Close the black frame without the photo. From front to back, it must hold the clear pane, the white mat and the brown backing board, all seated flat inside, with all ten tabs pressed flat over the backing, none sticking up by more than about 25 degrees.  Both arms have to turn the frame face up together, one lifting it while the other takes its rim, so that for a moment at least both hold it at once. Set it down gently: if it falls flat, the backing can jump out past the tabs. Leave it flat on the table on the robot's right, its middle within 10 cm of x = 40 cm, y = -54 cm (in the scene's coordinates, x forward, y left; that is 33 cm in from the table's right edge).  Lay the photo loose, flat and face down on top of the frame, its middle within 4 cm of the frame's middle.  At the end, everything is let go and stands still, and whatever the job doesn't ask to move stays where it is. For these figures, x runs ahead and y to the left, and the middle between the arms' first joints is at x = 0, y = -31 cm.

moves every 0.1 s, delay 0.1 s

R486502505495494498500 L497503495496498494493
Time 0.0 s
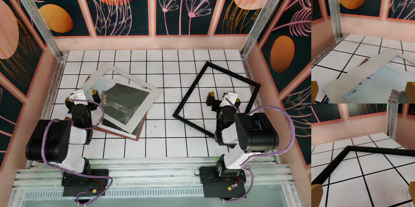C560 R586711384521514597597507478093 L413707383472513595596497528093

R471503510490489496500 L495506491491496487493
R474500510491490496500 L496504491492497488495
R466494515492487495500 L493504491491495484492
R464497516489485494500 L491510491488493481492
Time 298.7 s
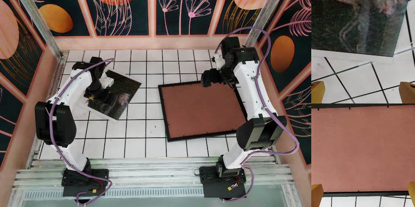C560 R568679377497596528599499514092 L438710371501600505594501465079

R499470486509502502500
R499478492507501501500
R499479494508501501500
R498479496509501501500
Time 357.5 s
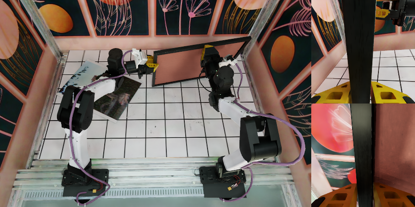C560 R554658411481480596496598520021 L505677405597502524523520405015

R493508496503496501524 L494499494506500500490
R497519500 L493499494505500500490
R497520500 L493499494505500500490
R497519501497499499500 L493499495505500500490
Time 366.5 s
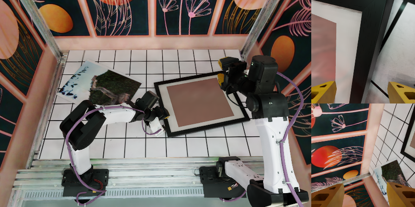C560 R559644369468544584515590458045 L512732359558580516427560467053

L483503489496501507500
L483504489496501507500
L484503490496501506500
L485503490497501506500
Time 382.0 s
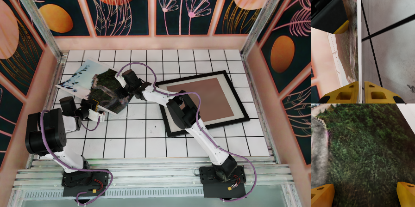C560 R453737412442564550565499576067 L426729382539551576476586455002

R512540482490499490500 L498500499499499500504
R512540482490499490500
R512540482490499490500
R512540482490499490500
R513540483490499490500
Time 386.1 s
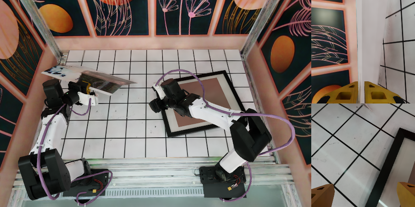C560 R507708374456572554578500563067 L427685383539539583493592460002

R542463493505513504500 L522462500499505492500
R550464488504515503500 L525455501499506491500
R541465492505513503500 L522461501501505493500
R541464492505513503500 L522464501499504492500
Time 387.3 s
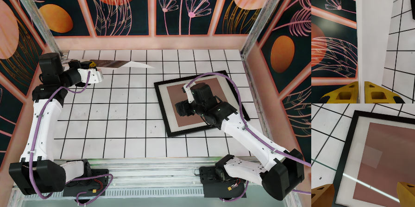C560 R539694363472573563591500541067 L443655384551538577517583447002

R544477484503514501500 L524480506491501488500
R551475481503516501500 L529477508490501487500
R553474479503517501500 L531476508489501486500
R552474478503518501500 L531477508489500485500
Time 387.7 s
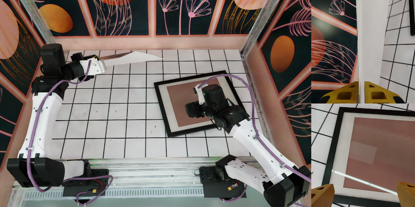C560 R550692358480574564595500531067 L449649385554540574527575440002

R548475480503517501500 L529481508489500486500
R548474480503518501500 L531486507488500485500
R548471480504519502500 L532487508487500484500
R542469482505517502500 L530489507489500485500
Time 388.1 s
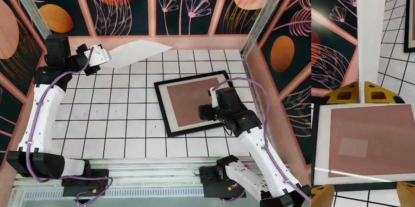C560 R565692353492578562599499514067 L457644386559541570539561431002

R540469480505518502500 L531490508489500484500
R541471479505519501500 L533491508489500483500
R534474481505516501500 L530491509491500486500
R535474480505518501500 L533491510491500485500
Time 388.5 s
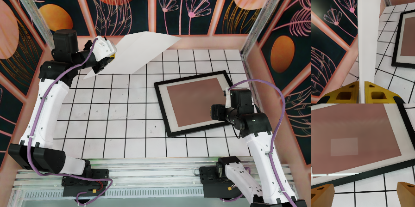C560 R578689349505580560600499493067 L464643387564541565549544425002

R537474479505519501500 L534489511491500483500
R532474481506516501500 L531489509493500485500
R532475479506516500500 L533486511493500484500
R531475476505517499500 L537482513494500482500
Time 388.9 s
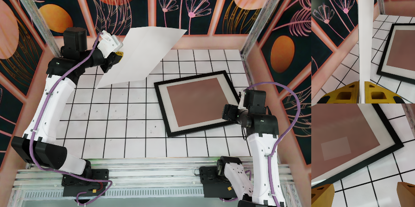C560 R588688344515582555597499475067 L471644388567542561556525421002

R525475479506514499500 L533481513498501485500
R525475477505516498500 L536482513496500483500
R527477474504517499500 L539482514494500482500
R523478478505515498500 L534480513498501485500
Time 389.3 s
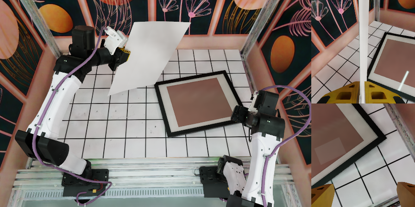C560 R598686338524584549590500456067 L479643389571540558561506421002

R523478475505516498500 L538482514496501484500
R522480473504516498500 L540483514494500483500
R529479466503522499500 L549483515491501481500
R529479465502523498500 L553486515488501480500
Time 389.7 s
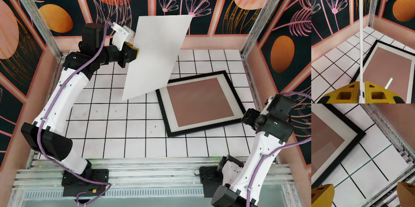C560 R608685330533585541578500437067 L489643391575538553562486423002

R527481466501522499500 L553488515487501480500
R526482466500522498500 L553488514486501480500
R516482476502514497500 L554488513486501480500
R505482487503506495500 L555488513486501479500
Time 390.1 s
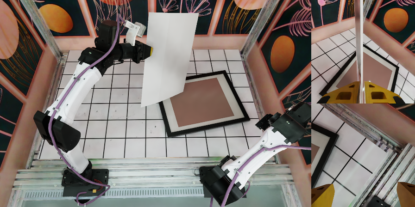C560 R618685320538588527559500419067 L504645394581537546559457432002

R497482494504501494500 L555489512485502479500
R496481496504500494500 L555491511485502479500
R496481496504500494500 L553493510485503479500
R496481496504501494500 L553495508485504479500
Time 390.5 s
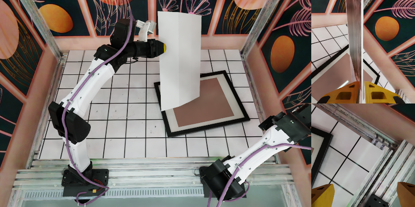C560 R618684320538588527559499419067 L516647398584534542553434447002

R497483496504501494500 L551497507484504480500
R497489496503501496500 L551498506484505480500
R499495498 L548502504484505480500
L547505503484505480500
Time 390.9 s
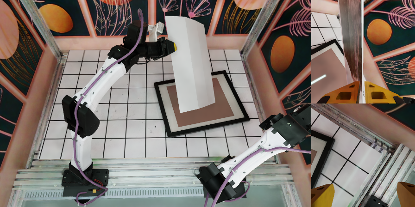C560 R617680319542586530558499419067 L526651400588531537544418464002

L545508503483506480500
L545511503483506481500
L544517503483506481500
L542517501485506482500
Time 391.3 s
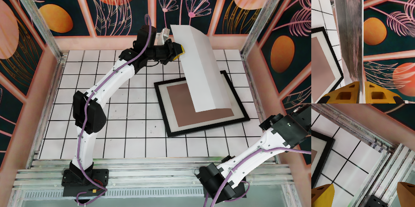C560 R617680319542586530558499419067 L534659402591528531533406487002

L535507498492506484500
L529510496495506487500
L524514495498506490500
L523520496499506492500
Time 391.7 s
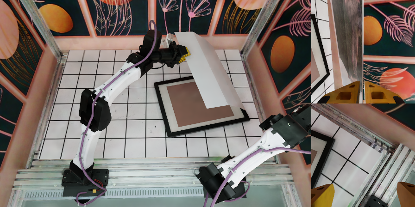C560 R617680319542586530558499419067 L539662403593522528522403500002

L523523496500507493500
L522522495501507494500
L521519494502507494500
L519515493503506495500
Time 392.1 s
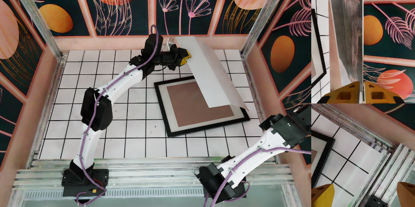C560 R617680319542586530558499419067 L541667404594521527520402507002

L519513493504506495500
L519514493504506495500
L519516494503506495500
L518516494504506496500
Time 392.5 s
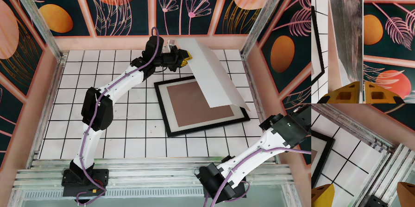C560 R617680319542586530558499419067 L542668404595519526517402509002

L517514494504506496500
L516511493505506497500
L516509493506507497500
L516509493506507497500
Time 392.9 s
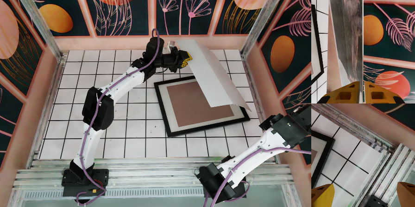C560 R617680319542586530558499419067 L542670404595519526517402510002

L516509493506507497500
L514507493506505497500
L509499495506504497500
L503492498507502497500
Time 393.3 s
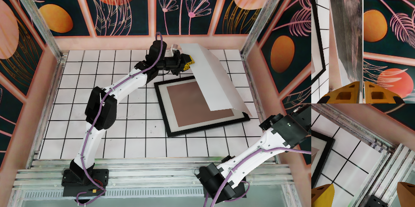C560 R617680319542586530558499419067 L547674402596518521517402510002

L500491502506501498500
L498494503504500499500
L498498503
L498499503
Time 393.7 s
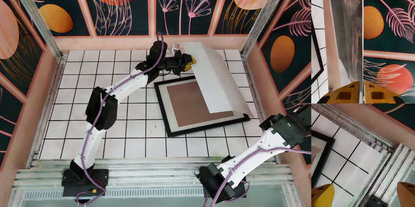C560 R617680319542586530558499419067 L547672401597515521514401504002

L498499503
L498499502
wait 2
L498514501499499501500
L496529502499499503500
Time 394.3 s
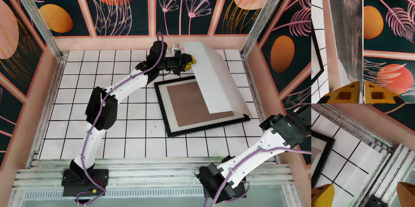C560 R617680319542586530558499419067 L547672401597515521514401504002

L493544503499499504500
L493540503498499504500
L492541504499499503500
L490541506500499503500
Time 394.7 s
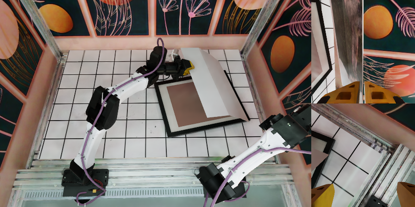C560 R617680319542585530558499419067 L546683401596519520518402506002

L489546506500499504500
L490537505500499503500
L488539502499499507500
L484539500499499510500
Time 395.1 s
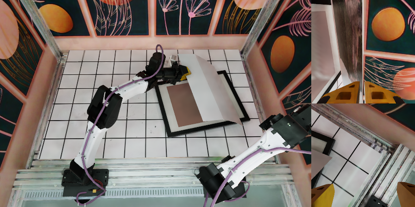C560 R617680319542585530558499419067 L544695402595523520522403507002

L483540500498499511500
L477548499496499516500
L473555498493498521500
L474553496492498521500
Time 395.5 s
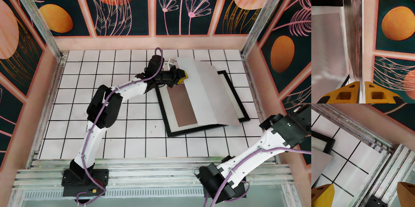C560 R617680319542585530558499419067 L541702402593531520531405504002

L473557494491498523514
L472559494491498525505
L475560494491498525511
L477557496491497523507
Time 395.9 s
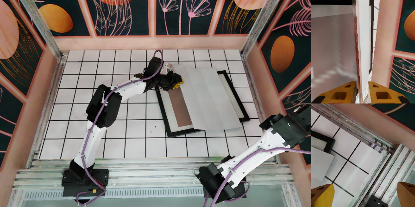C560 R617680319542585530558499419067 L536715400586548518548412508009

L481546498493497520517
L484535498494498517511
L486525498495498515513
L487521497495498514508
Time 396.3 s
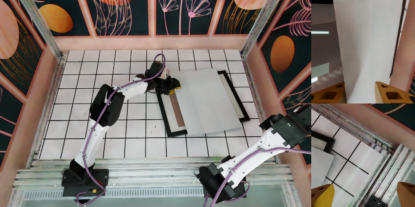C560 R617680319542585530558499419067 L533725400578560517559420511028

L481519494496500516506
L475519491497501517500
L469515488498503519500
L464510487499505520500
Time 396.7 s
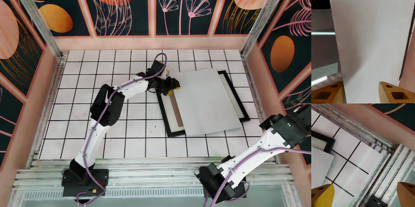C560 R617680319542585530558499419067 L529729399570570515569428509034

L464485488502508522500
L467459490504511522500
L463441488507511521500
L455440481508511521500
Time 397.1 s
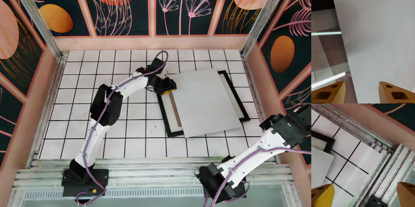C560 R617680319542585530558499419067 L525721400562577515578437497034

L443459471505507520500
L439465471504504517500
L438470473505501514500
L451479479503500511500
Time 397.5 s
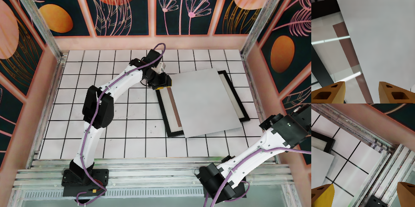C560 R617680319542585530558499419067 L512710394553583517585449487034

L454482480504500510500
L454483479504500510500
L449481476505500510500
L456477482505499507500
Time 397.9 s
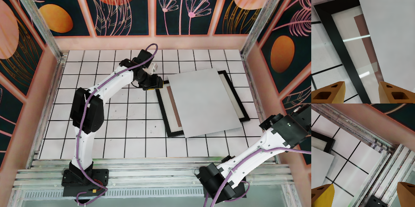C560 R617680319542585530558499419067 L501708390547586520588455484034

L460476484506499506500
L465482485504499506500
L467487484503499506500
L470488486503499506500
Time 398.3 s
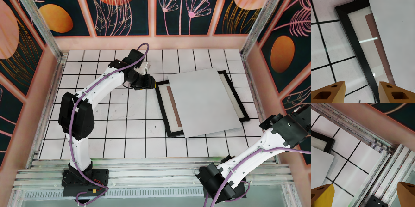C560 R617680319542585530558499419067 L494702388545586525589458481034

L472488486502499506500
L475488487502499505500
L477489486501499505500
L476492485500498505500
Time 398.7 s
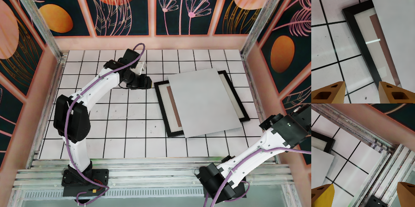C560 R617680319542585530558499419067 L490700387544585527589461478034

L477492485500498505500
L476492485500498505500
L479492486500498504500
L481493486499498504500
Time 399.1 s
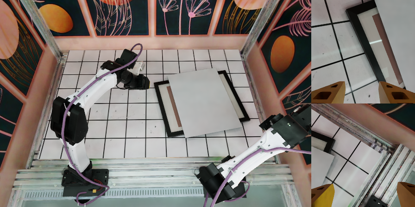C560 R617680319542585530558499419067 L487699386543585529590462477034

L484495487499498504500
L485496487498498504500
L485496487498498503500
L485496487498498503500
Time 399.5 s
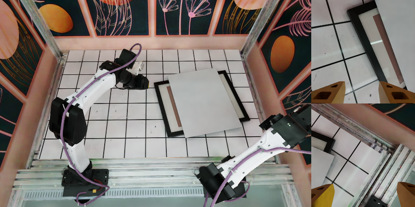C560 R617680319542585530558499419067 L487699386543585529590463477034

L487496489498498503500
L491498492498498503500
L495502495
L497504497
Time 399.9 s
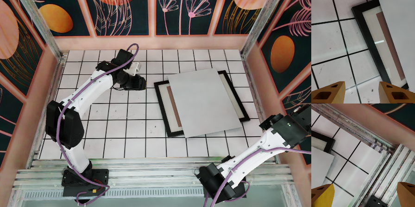C560 R617680319542585530558499419067 L483697383540587529591465479034

L499503499
hold
hold
hold
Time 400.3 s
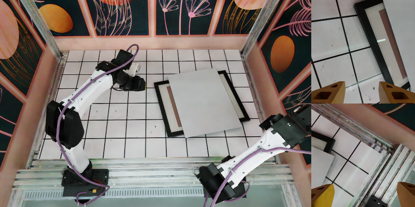C560 R617680319542585530558499419067 L483698383540587529591465479034

hold
hold
hold
hold
